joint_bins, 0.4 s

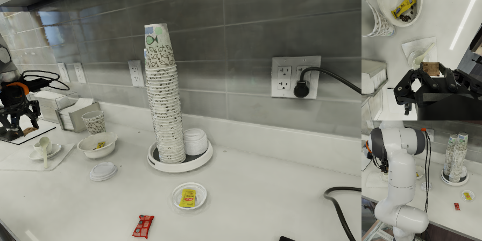R joints 10 15 38 -125 -15 137 -51, 373 415 139, 3 -1 -100, -93 -36 -2, 57. Camera 215 -515 423, 67 64 -39, 65 -75 -11

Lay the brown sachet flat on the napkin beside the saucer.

149 149 126 160 117 114 143 51
